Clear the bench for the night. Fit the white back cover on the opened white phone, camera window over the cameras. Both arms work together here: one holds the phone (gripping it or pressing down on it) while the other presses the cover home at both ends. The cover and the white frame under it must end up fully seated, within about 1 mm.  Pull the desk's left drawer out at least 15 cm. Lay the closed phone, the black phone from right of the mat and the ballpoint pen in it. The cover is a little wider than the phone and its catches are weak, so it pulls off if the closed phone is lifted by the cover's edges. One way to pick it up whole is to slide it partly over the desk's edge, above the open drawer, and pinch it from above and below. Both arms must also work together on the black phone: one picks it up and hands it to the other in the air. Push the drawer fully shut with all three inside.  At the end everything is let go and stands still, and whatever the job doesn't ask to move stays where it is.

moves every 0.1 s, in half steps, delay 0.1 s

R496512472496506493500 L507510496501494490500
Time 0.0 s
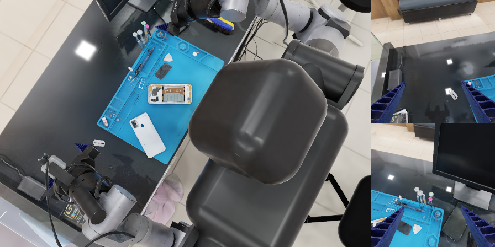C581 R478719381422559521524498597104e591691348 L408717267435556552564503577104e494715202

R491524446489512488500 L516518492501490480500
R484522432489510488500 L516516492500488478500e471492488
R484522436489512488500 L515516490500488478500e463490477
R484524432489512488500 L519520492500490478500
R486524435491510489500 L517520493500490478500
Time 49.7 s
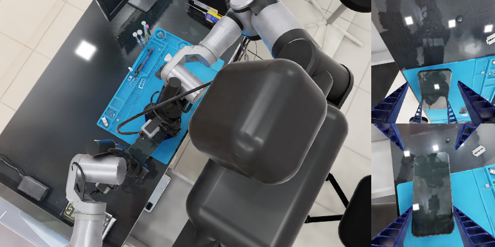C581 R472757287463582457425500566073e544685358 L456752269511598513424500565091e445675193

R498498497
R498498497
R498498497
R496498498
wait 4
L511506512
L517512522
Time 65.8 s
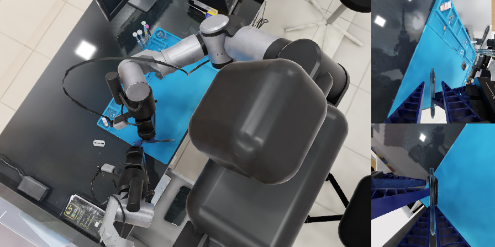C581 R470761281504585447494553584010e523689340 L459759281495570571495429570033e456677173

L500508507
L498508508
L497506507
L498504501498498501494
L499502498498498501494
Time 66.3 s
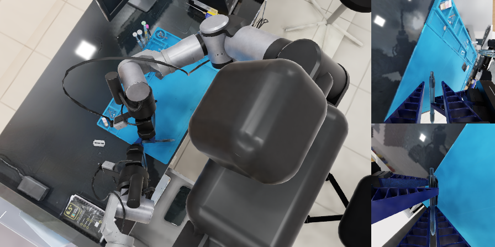C581 R470761281504585447494553584010e523689340 L459761283495571571495429570031e456679175

L500498500500500500488
L498498501500500500488
L498498501500500500488
L499500498500500500490
L500500500500500500492
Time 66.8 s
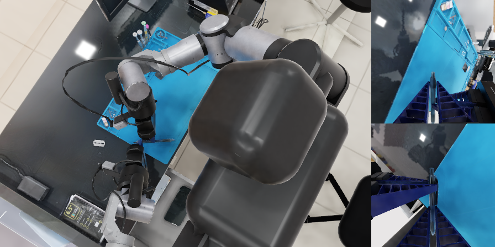C581 R470761281504585447494553584010e523689340 L459761283494571570495430571013e456680175

L501498502500500500493
L501498502500500500495
L501500502500500500495
L501500502502500499504
hold
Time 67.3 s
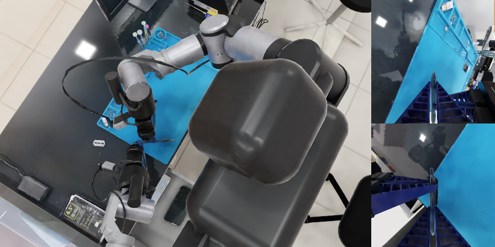C581 R470760281504585447494553584010e522689340 L459761283494571570495430571011e456679175

hold
hold
R500500500500500500522
R500500500500500500522
R500500500500500500514
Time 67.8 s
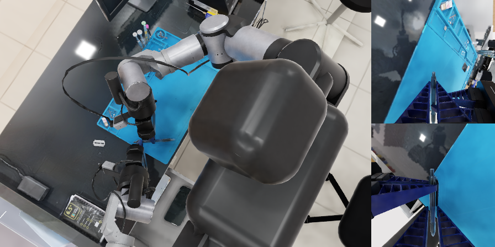C581 R470760281504585447494553585023e522689340 L459761283495570571495429570011e456680174

hold
hold
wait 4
L503502469498490501500
L508504440498482501500
L516504427499478498500
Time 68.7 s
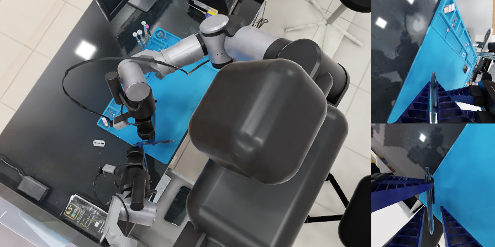C581 R470761281504585447494553585031e522689340 L459761279491571570492429570011e459680171

L510500453502484499500
L510502453500486500500
L508500440501480502500
L512504427499478498500
L510502453499486498500
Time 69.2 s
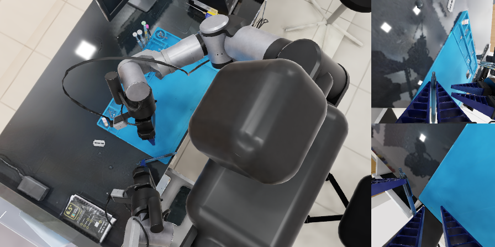C581 R470761281504585447494553585031e522689340 L462762263479571568480429568011e475680157

L508502454500484500500e563494468
L511504440500478500500e586492462
L517510428499476498500
L511504455499484498500
L513510455498484497500
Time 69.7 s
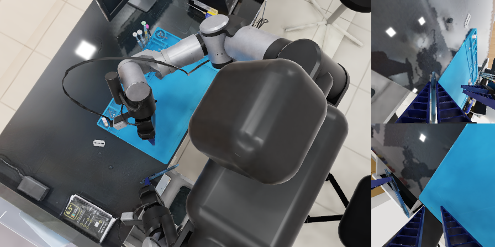C581 R470761281504585447494553585031e522689340 L464764250469571563469430564011e492678149

L517514446495478496500
L526522435494476494500
L525522440494476494500
L528530438490474492500
L525528447490476492500
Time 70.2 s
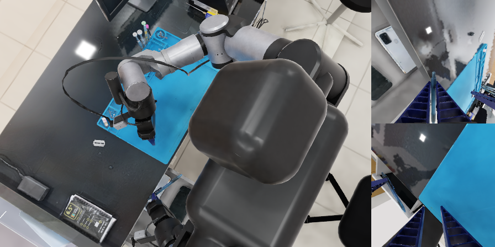C581 R470761281504585447494553585031e522689340 L470769235461576552453435559011e511675146

L525528447490476492500
L526530445490476492500e569496514
L526530449492478491500e560496515
R501484512 L516540456489478488500
R500468522 L511554459485478484500
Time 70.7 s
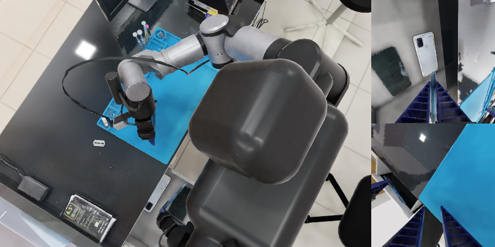C581 R470760281504585447494553584031e523689341 L477777221458583536436445553011e525675148

R494472521 L508540476489486488500
R497476521500500500513 L496544493489492483500
R500474529500500500513 L487562499483492478500
R495478529501500502507 L481550503487496484500e451552520
R499482527501500502521 L481550508489496483500
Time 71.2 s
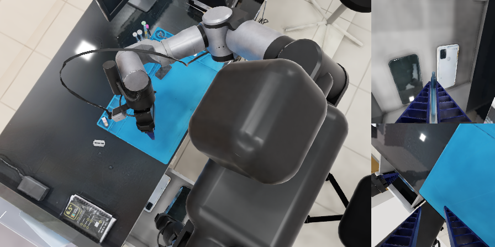C581 R470754287504585447494553584043e524686345 L477791216469593520422463550011e517684152

R500482533500500500520 L478562507487496480500
R500484533500500500511 L474554512489498483500
R500482536500502500521 L481558508492498491500
R502478542500500500520 L486566507
R499484532501500502511 L495544503
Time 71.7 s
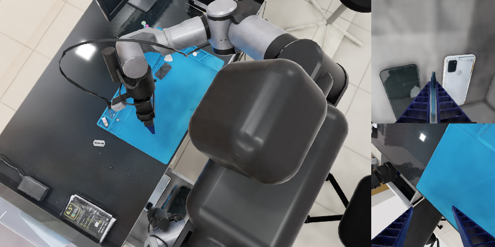C581 R471749295505584447494554584077e525683349 L473806218481598511416478550011e506695159

R499484532501502502521 L497526499
R502480539500500500520 L499524503
R501486531500500500511 L501514502499500498514
R496494512 L500504500499502498512
L499500503500502500507
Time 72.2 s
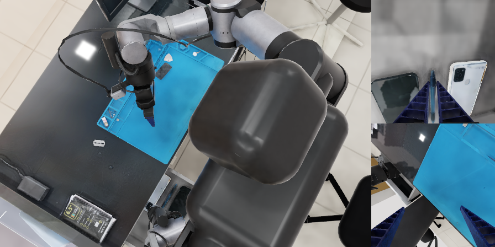C581 R471746302504585447494553584102e527681352 L473812218482598510416480550019e505699163

Le508502502
hold
hold
L504470495
L512442492
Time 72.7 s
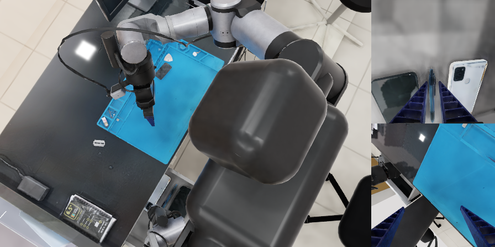C581 R471746302504585447494553584102e527681352 L473811218482598510416480551022e506699163

L507452496
L513454494498500504494
L520442487493498504494e543478481
L527434487495498503492
L516454494498498504495
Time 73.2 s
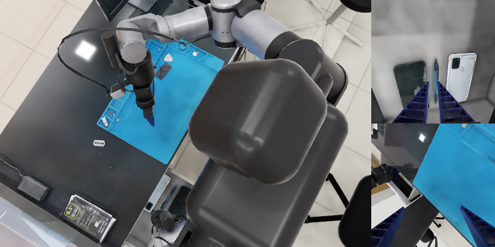C581 R471745302504585447494553584102e527680352 L477797215481598507416480551016e512692157

L518456488496498505492
L524446482494498506493
L533438481493498504500
L523458487
L533474481496500505496
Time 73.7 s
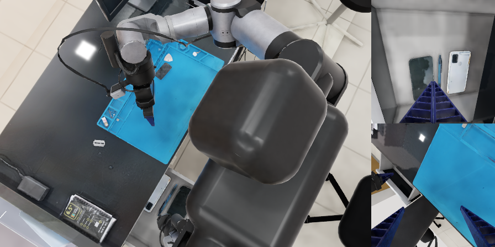C581 R471745302504585447494553584102e527680352 L483784211477597502416479550003e521685153

L545476463494498509500e573454495
L562476459496496508500e587442500
L539484472496498505500
L543496471496498505500
L545498463496498512504
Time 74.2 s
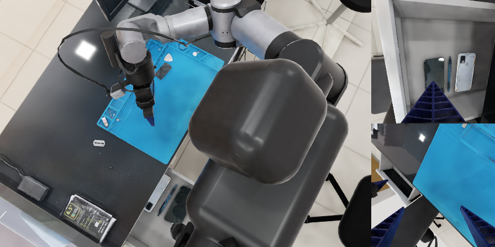C581 R471745302504585447494553584102e527680352 L493779203469595498417474550000e535674152

L568504450496496508500
L546502465495498503500
L545508463496498508500
L546510460498498516500
L566516444496498512500
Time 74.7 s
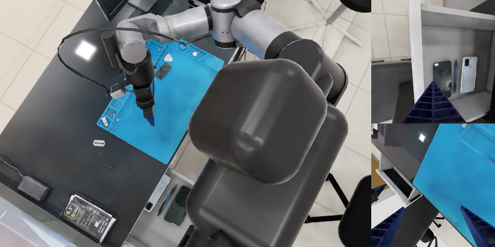C581 R471745302504585447494553584102e527680352 L502779196460592496419467548000e547665156

Re500492507 L541510461497498507500e555472547
Re500492507 L524530475502498511500e556504566
R502502503 L503544486508500523500
L520552480505498518500
L513548487506500516500e464556478
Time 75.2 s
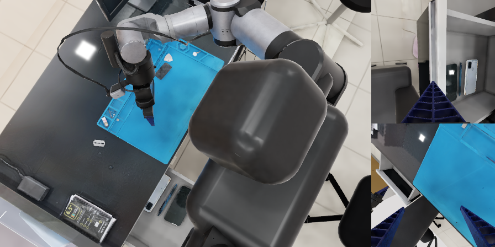C581 R471745302504585447494553584102e526680352 L510785190448586498423455545000e562662170

L507542500507504514500e453556469
L501530502505504511500
L501522502503502508500
L500518500502502506500
L499514498502502506500
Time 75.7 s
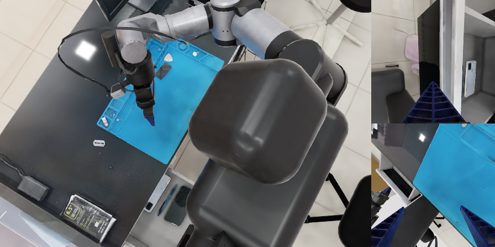C581 R471745302504585447494553584102e527679353 L511794189438579503429443542000e554674166

L499512498
L499512498501502504500
L498512501502500506500
L500510500
L500504500
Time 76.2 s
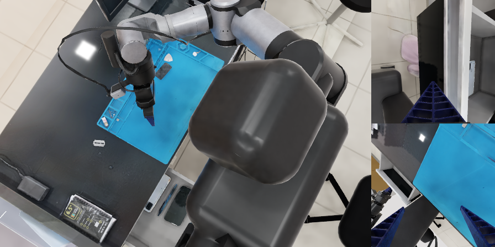C581 R471745302504585447494553584102e527679353 L511797188435576505432439541000e551678166

hold
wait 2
L487500509501500502490
L471500517
L449500529
L438498534
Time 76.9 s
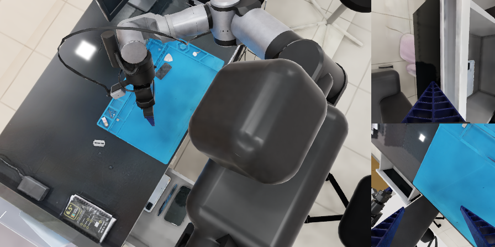C581 R471745302504585447494553584102e527679353 L508798191435576505432439541000e550680167

L440494533
L440494533
L437496535e494516509
L425494543e491522508
L448494530
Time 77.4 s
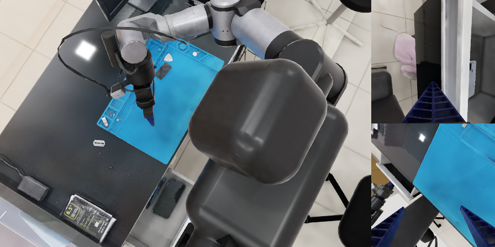C581 R471745302504585447494553584102e527679353 L495798198436577505431440541000e551682169

L448494527
L443498530
L425492543e476530504
L447490528e468522488
L452492529
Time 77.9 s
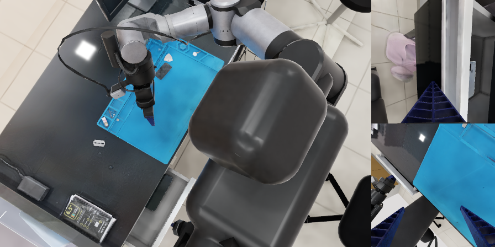C581 R471745302504585447494553584102e527679353 L481798206435576505432439540000e549688172

L448500534
L429494545
L447490533e462524494
L456492527e463520491
L459498525
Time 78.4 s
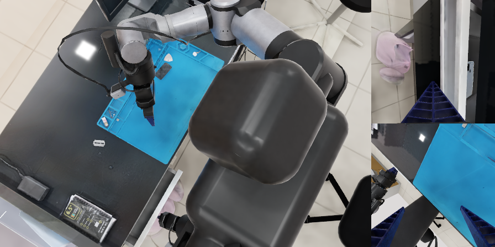C581 R471745302504585447494553584102e527679353 L470798213435576505432439540000e541694171

L455496530
L460492527
L468494521
L473494518
L480494513
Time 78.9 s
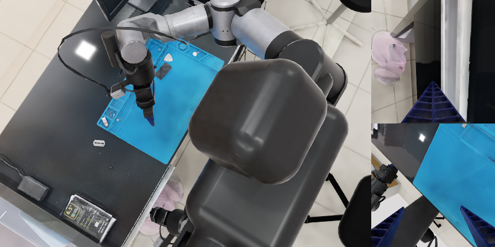C581 R471745302504585447494553584102e527679353 L463798217435576505432439540000e535698171

L483496511
L483496511e481506496
L483496511e479506494
L485496510
L485496510
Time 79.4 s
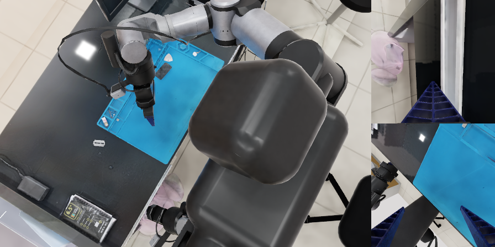C581 R471745302504585447494553584102e527679353 L460798219435576505432439540000e531700171

L485496510
L488496508
L490494507
L490494507
L490494507
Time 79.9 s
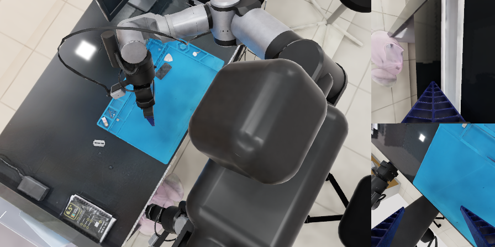C581 R471745302504585447494553584102e527679353 L459798219435576504431439540000e531699171

L490494507
L490494507
L490494507
L490494507
L490494507
L490494507
L490494507
L490494507
L490494507
L514482493501502502518
L536472481501502502518
L536480481500500500512
L546460475500500500540
L556430465500500500540
L543454474499500498540
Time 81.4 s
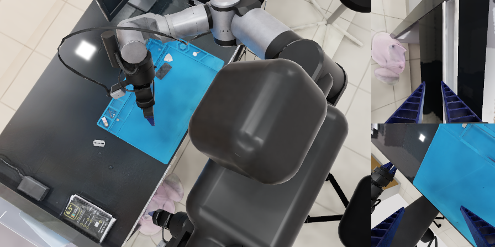C581 R471745302504585447494553584102e527679353 L467789214434575505433438541040e537693167

L513486494500500500540
L498498501500500500540
L501500502500500500524
L500498500500500500508
hold
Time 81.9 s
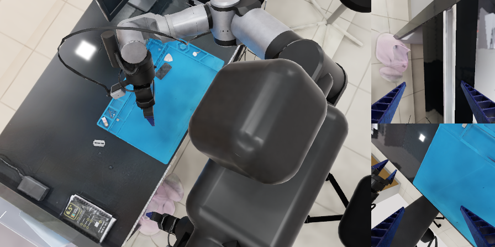C581 R471745302504585447494553584102e527679353 L470786213434575505432438541102e541687164

hold
hold
hold
hold
hold
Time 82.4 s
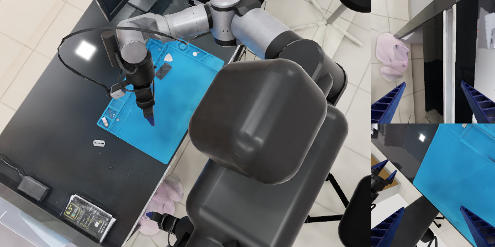C581 R471745302504585447494553584102e527679353 L471786213435575505432439541102e541687164

hold
hold
hold
hold
hold
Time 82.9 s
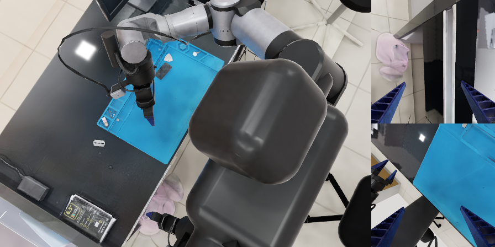C581 R471745302504585447494553584102e527679353 L471786213435575505432439541102e541687164

hold
hold
hold
hold
hold
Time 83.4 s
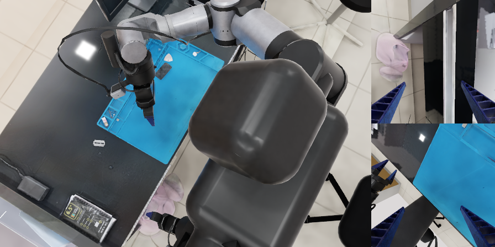C581 R471745302504585447494553584102e527679353 L471786213435575505432439541102e541687164

done
